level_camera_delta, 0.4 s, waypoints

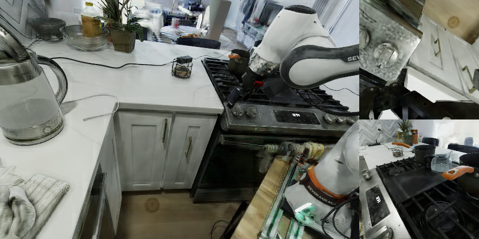R 280 352 574, -6 97 23, -80 9 -60, 85. Camera 476, 9 63 77, 99 -15 0

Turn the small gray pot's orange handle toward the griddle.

R510460553499519501500
